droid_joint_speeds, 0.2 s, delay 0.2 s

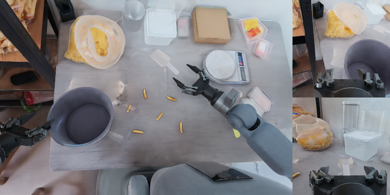R joints -67 42 1 109 33 -3 -8, 462 -85 61, 70 64 -31, 68 -74 0, 86. L joints 158 -45 -111 -127 -69 32 36, 260 402 179, 56 -35 -75, -34 -92 19, 62. Camera 153 204 854, 24 -17 -96, -4 -99 16

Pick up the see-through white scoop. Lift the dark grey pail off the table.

[0.10, 0.10, -0.07, -0.11, -0.06, -0.02, -0.01, 0.33, -0.03, 0.19, 0.11, 0.01, -0.07, 0.03, -0.22, 0.48]
